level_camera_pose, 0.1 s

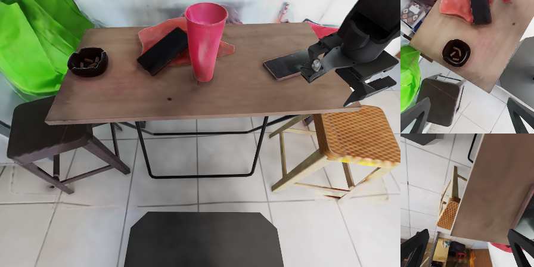R 290 283 284, 16 98 8, -37 -1 93, 99. L -389 132 323, 41 86 29, 57 1 -82, 99. Base. Camera 361, 1 87 49, 100 -1 0
R572571321516598508463499593099 L403533331541586529557501418099 B500500500

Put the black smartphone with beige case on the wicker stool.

R573571321516598508463498593099 L403533331541587529557500418099 B510501500
